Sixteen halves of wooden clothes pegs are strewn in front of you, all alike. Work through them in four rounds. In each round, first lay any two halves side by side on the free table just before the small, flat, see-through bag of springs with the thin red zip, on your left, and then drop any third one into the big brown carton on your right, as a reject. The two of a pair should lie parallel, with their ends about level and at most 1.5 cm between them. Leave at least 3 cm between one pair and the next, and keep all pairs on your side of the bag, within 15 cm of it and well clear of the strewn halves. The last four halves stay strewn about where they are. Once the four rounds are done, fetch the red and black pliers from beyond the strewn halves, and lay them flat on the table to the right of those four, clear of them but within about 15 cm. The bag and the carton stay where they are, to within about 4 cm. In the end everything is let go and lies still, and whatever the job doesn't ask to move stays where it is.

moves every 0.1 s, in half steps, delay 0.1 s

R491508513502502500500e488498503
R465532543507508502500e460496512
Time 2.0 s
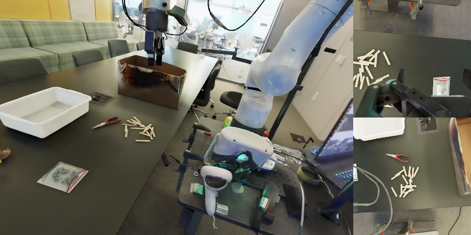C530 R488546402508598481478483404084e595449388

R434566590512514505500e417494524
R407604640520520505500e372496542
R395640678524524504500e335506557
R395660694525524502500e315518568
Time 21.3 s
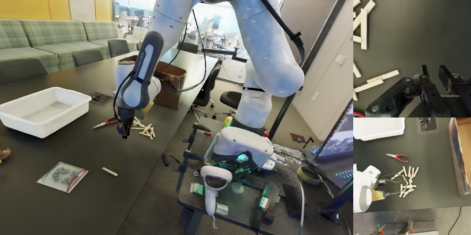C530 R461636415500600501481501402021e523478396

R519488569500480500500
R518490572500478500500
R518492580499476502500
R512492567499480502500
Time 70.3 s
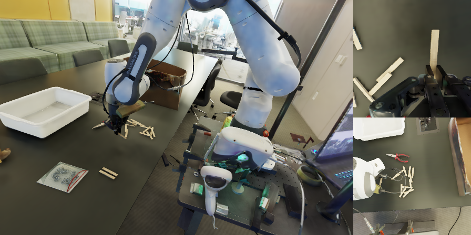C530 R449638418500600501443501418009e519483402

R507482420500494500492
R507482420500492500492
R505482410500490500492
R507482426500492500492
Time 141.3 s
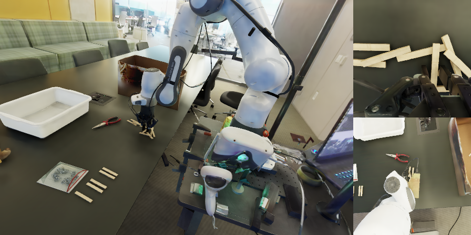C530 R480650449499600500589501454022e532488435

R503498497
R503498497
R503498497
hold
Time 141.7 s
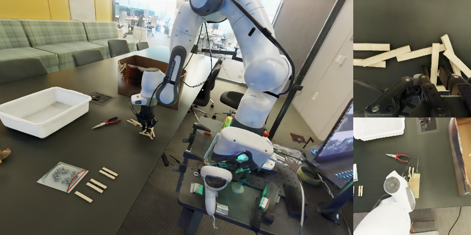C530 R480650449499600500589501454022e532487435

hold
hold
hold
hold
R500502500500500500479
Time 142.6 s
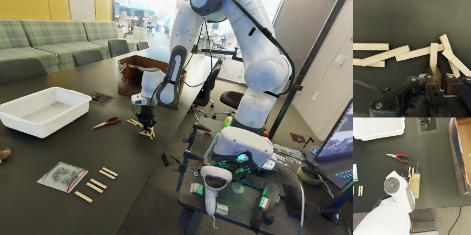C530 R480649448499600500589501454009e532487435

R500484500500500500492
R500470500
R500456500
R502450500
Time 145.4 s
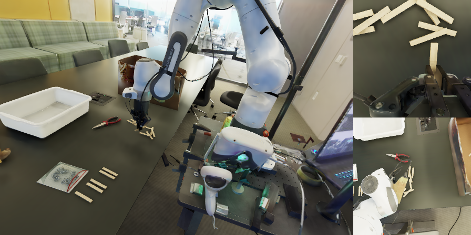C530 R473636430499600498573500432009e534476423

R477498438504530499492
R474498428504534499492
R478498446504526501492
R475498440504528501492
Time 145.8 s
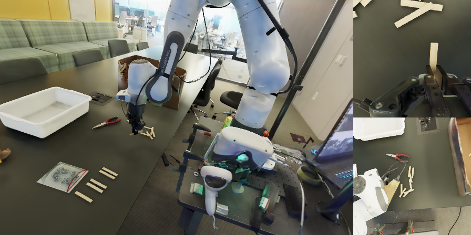C530 R469635419499600498564499423009e530475416

R473498439504532501492
R468500430504536501492
R472500445504528501492
R467502442504528501492
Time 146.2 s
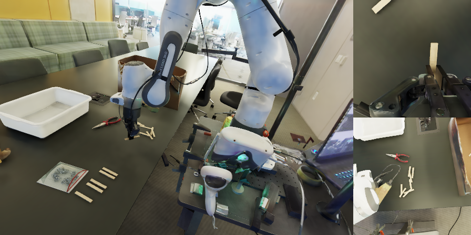C530 R466635408499600499553499415009e528475409

R465502441504530501492
R461504431504536499492
R466504446504528499492
R465508443504528499492
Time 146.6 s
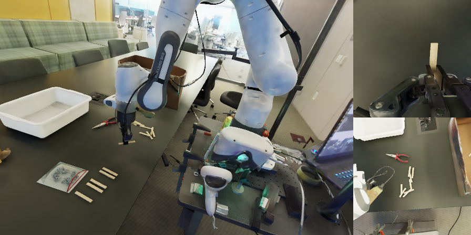C530 R463634397499600499541499409009e526475403

R462510439504532499492
R458512430504536499492
R464516445504528499492
R461518442504528501492
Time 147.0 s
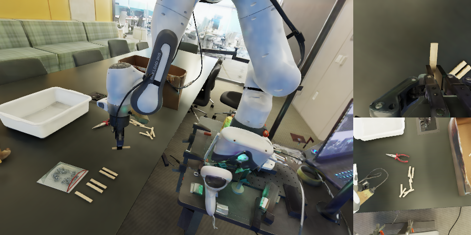C530 R459633387499600499528499404009e525475396

R460520438504530501492
R456522428504534501492
R462520445504528499492
R461522442506528499492
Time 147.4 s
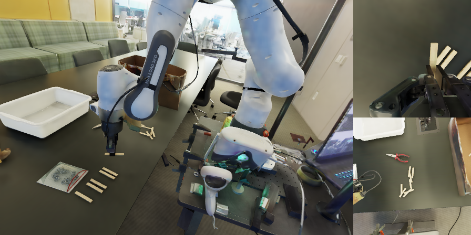C530 R455633376499600499516499401009e524477390

R458522438506530499492
R452522429506534501492
R460522444504528501492
R459526440504528501492
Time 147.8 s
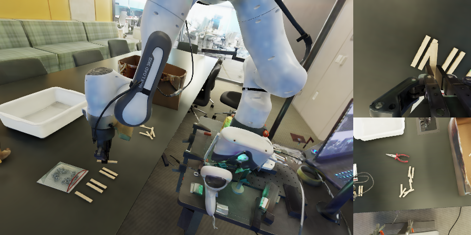C530 R451633366499600499503499400009e522478383

R456528439504530501492
R452530429504532501492
R458530444506526501492
R457534441506526501492
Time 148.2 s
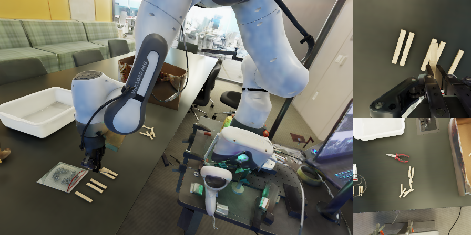C530 R447633355499600499490499401009e521481377

R456540439506530501492
R454542437506532501492
R454550439506534501492
R459554448506534501492
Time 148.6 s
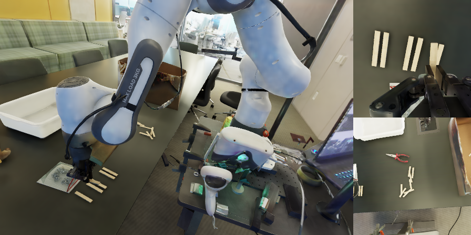C530 R444635345500600499477499403009e520485371

R462552462504532501492
R468556477504524501492
R471554491506518501492
R475552498507514502492
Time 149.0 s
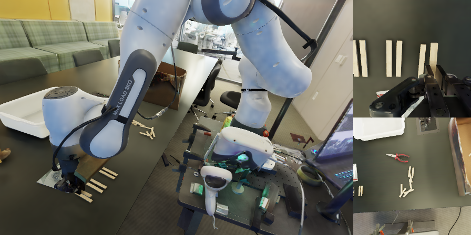C530 R441639338500600499465499406009e518491366

R478548501507510502492
R482544502507506502492
R483540504507504502492
R483538504505504503492
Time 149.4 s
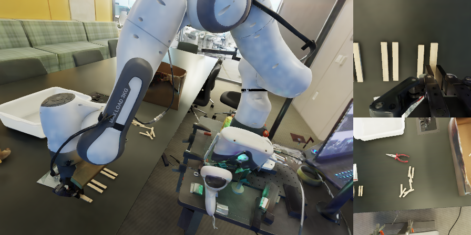C530 R440643337501600499462500407009e516494365

R483536506505504503492
R485534506505504503492
R485534506505504503492
R485530506505504505492
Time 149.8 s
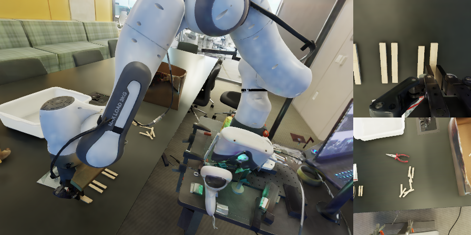C530 R440645337501600499462500408009e515496365

R483528506505504505492
R483524506505504505492
R483522504505504505492
R483522504505504505492
R484522504505504505492
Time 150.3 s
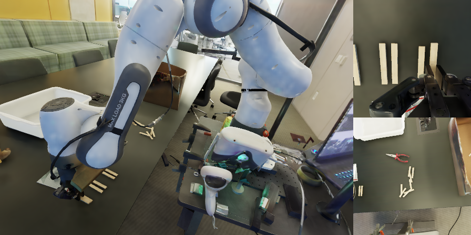C530 R440646337501600500462500408009e515497365

R486522503505502503492
R490518502
R492510500
R494502501
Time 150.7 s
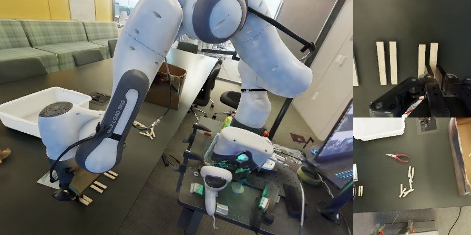C530 R439649338501600502460502408009e515499363

R496498501
R499496502
R500496502
R502496501
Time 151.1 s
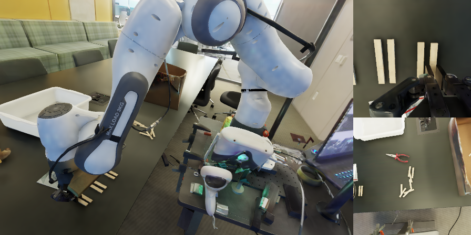C530 R438649337500600502460502408009e514500362

R502496501
R502496501
R502496501
R502496501
R502496501
R502496501
R504496501
R504496501
R504496501
R504496501
R504498501
R504498501
R504500501
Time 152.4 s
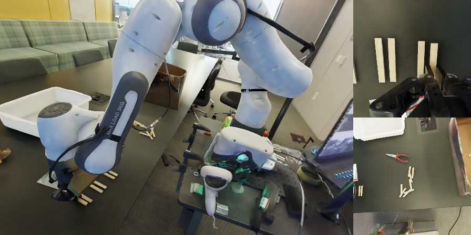C530 R438649338500600502461502408009e514500363

hold
hold
hold
hold
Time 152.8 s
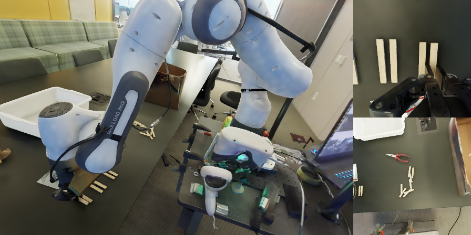C530 R438649338500600502461502408009e515500363

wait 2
R500500500500500502514
R500498500500500502512
R500482500500500500512
R500466500
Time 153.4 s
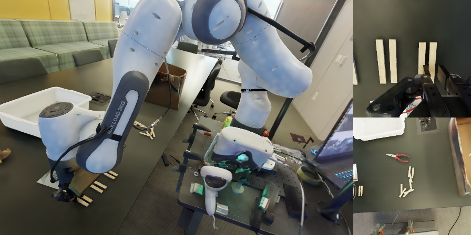C530 R438649338500600502461502408019e515499363

R508442523
R520424547
R533432574
R541444591
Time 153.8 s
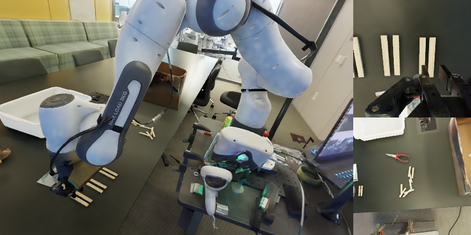C530 R438642340498600501459501409021e516494365

R547458600
R537474577
R537482575
R535488576
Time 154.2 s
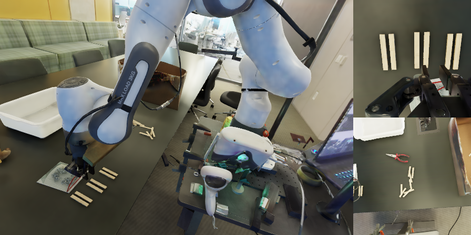C530 R443636353500600502459502409021e519486371

R535490586
R526490574
R525490578
R526490580
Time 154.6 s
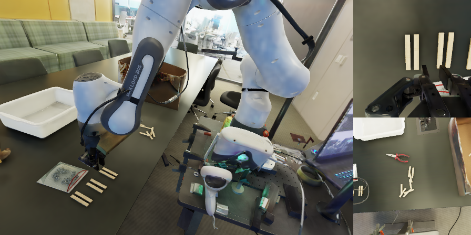C530 R448636364501600502459502409021e521482377

R530492589500494502500
R524492574500494502500
R525492578
R524492581
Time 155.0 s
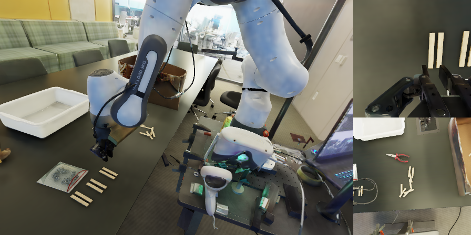C530 R452635375500600501459501409021e522479382

R526492590
R520494575
R521494579
R524494581
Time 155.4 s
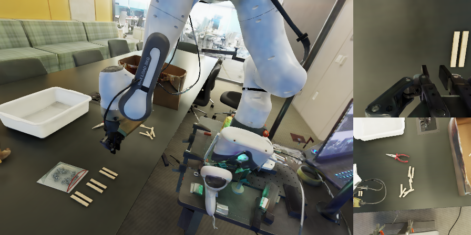C530 R457635387500600501459501409021e523477387

R526494590500494502500
R521494577500494502500
R522494581
R522492581
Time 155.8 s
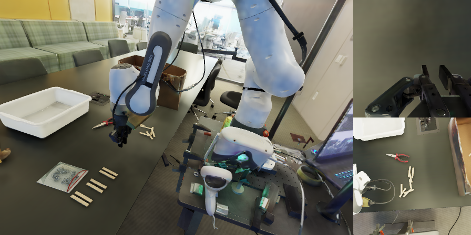C530 R461635398500600501460501408021e524476393

R524494589
R518494574
R519494578
R520496582
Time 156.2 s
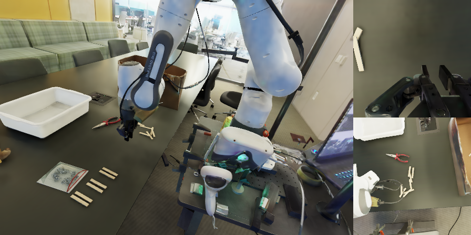C530 R465635410500600501460501408021e526475399

R524496589
R519496576
R519500578
R519502580500494502500
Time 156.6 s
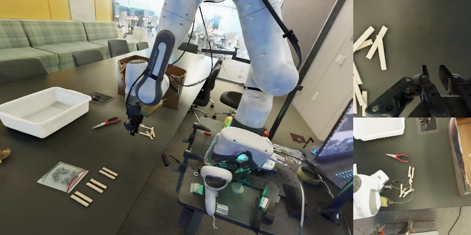C530 R469635421500600501460501408021e527474405

R521504585500494502500
R515504570
R514508565
R509512555
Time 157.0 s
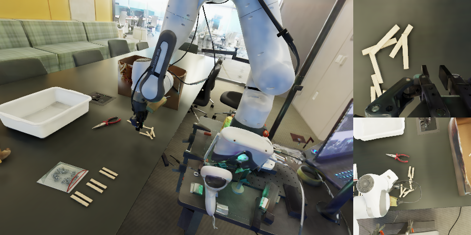C530 R474636432500600501461501408021e529475410

R506516550
R502516543
R500524535
R497528530
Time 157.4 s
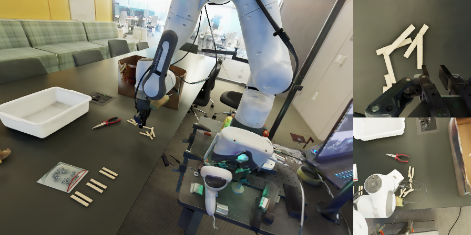C530 R476636438500600501461501408021e530475414

R494530526
R492528525
R489530521
R484532518
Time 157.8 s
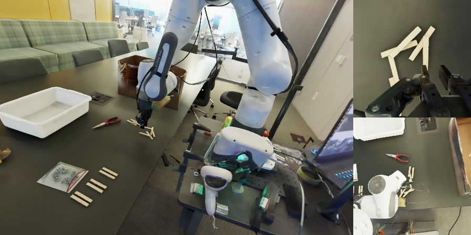C530 R478638440500600501461501408021e529476416

R483530516
R481530515
R481528517
R481524517
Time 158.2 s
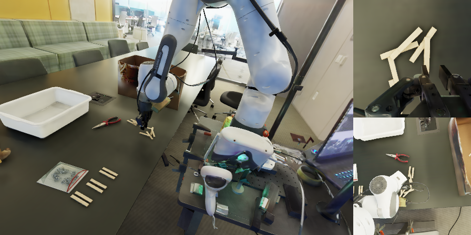C530 R478640440500600501461501408021e528477416

R483520516
R483518516
R483516516
R485514516
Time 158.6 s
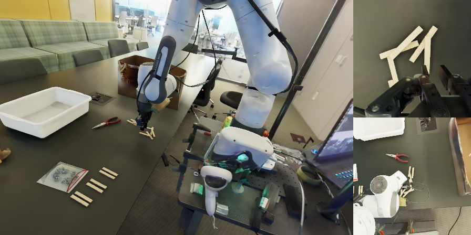C530 R477641441500600501462501408021e528479417

R490512511
R495508505
hold
hold
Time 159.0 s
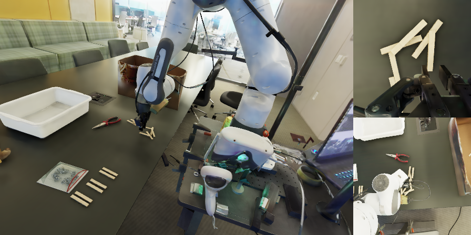C530 R476643442499600501463501407021e526481418

R502496500
R502494500
R502496500
R502496500
R502496500
R502496500
R502496500
R501496498
R501496498
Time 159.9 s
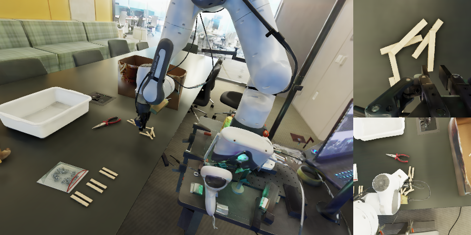C530 R476643443499600501463501407021e526481418

R501496498
R501496498
R501496498
R501496498
R503496497
R503498497
R503498497
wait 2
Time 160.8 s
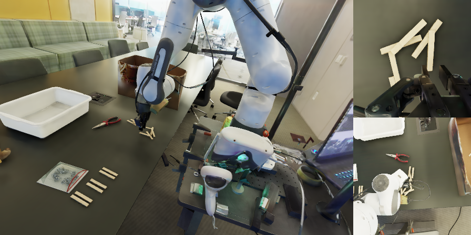C530 R476643442499600501463501407021e526481418

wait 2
R500512502
R500522502
R500524502
R499530502
R499536502
R495538503
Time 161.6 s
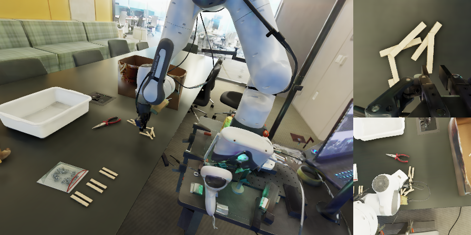C530 R477644442500600501463501407021e526481418

R493536504
R489536507
R487534507
R485532508
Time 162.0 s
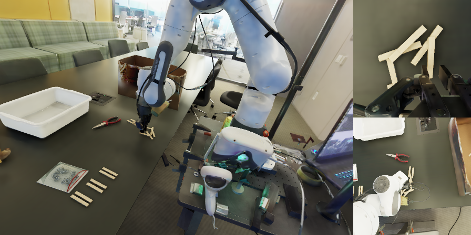C530 R478646441500600501463501407021e525482418

R485530508
R487528507
R487526507
R487526507
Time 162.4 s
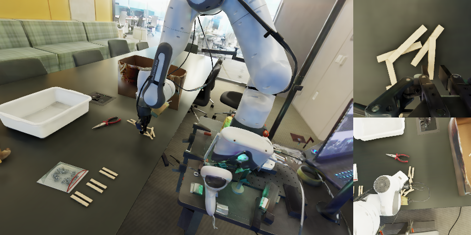C530 R477647441500600501463501407021e524484419

R487524507
R487522507
R487522507
R487520507
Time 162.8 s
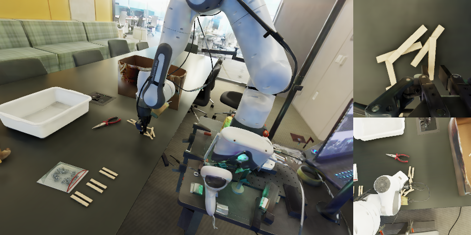C530 R477648441500600501463501407021e524484419

R489520507
R493516506
R497508503
hold
